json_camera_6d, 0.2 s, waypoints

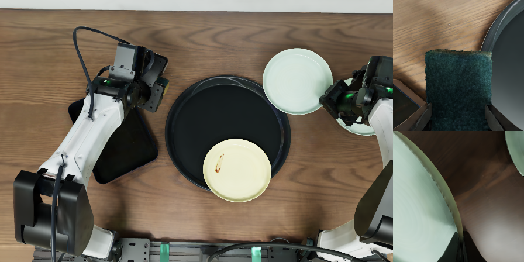R 340 -76 869, -21 -11 97, 72 65 23, 3. L -115 -102 849, 21 -13 97, 91 40 -14, 40. Camera 915, -1 -32 -95
{"right": {"position": [0.340, -0.076, 0.869], "rotation": [0.660, -0.748, 0.062, 0.720, 0.654, 0.231], "gripper": 0.003}, "left": {"position": [-0.115, -0.102, 0.849], "rotation": [0.368, -0.909, -0.197, 0.906, 0.398, -0.142], "gripper": 0.040}}

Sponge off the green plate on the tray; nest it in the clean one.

{"right": {"position": [0.411, -0.045, 0.866], "rotation": [0.909, -0.413, 0.062, 0.400, 0.903, 0.154], "gripper": 0.000}, "left": {"position": [-0.115, -0.102, 0.849], "rotation": [0.367, -0.909, -0.196, 0.907, 0.397, -0.142], "gripper": 0.000}}
